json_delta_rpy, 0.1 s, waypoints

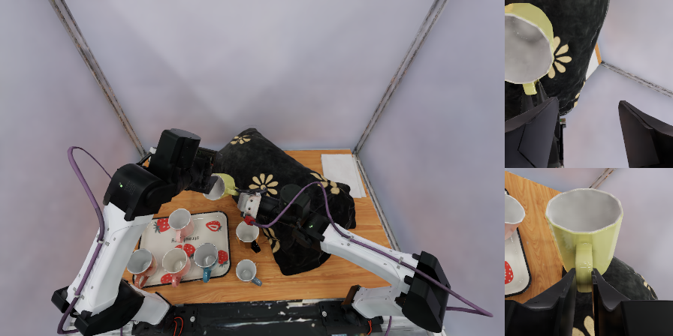R 294 62 307, 42 90 -6, 70 -28 66, 14. L 310 119 420, 76 -15 -63, 60 -23 77, 61. Camera -66 33 891, 62 -3 -79, -4 -100 1

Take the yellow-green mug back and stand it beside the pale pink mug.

{"right": {"position": {"x": -2.2, "y": -8.3, "z": 11.6}, "rotation": {"roll": 0.5, "pitch": -4.1, "yaw": -1.2}, "grip": 0.00}, "left": {"position": {"x": -4.0, "y": 13.3, "z": -21.2}, "rotation": {"roll": 5.5, "pitch": 3.6, "yaw": 2.3}}}
